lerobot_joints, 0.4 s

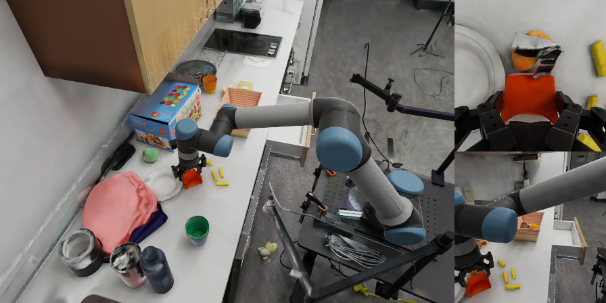R joints -161 -47 65 -114 -95 46, 704 360 230, 11 -5 -99, -45 -89 0, 67. Camera 141 890 1188, 39 -55 -73, -81 -58 0
{"j1.pos": -161.1, "j2.pos": -46.8, "j3.pos": 65.5, "j4.pos": -113.6, "j5.pos": -94.8, "j6.pos": 45.6, "grip.pos": 79}

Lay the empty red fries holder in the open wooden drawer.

{"j1.pos": -161.0, "j2.pos": -48.1, "j3.pos": 64.2, "j4.pos": -111.0, "j5.pos": -94.8, "j6.pos": 45.7, "grip.pos": 32}
